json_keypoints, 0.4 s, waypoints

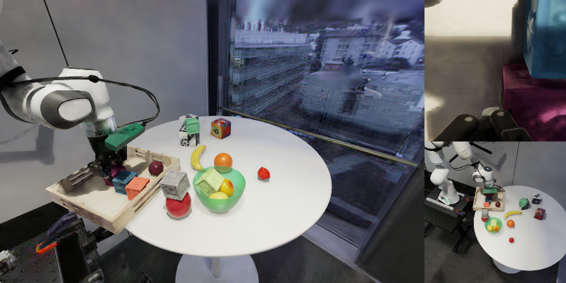R 353 164 33, 0 0 -100, -87 -50 -1, 45. Camera 260 -417 429, 60 64 -48, 72 -69 -1
{"arm": {"points": [352.4, 163.4, 152.9, 381.0, 180.0, 33.0, 324.8, 147.8, 32.7]}}

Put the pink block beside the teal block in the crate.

{"arm": {"points": [352.3, 162.8, 152.7, 398.6, 189.3, 33.0, 307.3, 137.3, 32.3]}}
